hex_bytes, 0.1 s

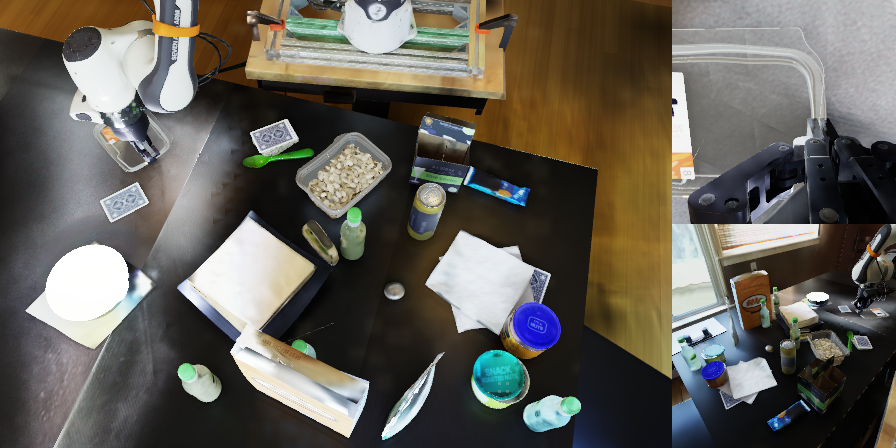R -417 981 655, 0 100 1, 67 1 -74, 5. Camera 1001, 0 89 45, 100 0 0

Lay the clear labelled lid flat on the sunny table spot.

8048017FD800800800FFA
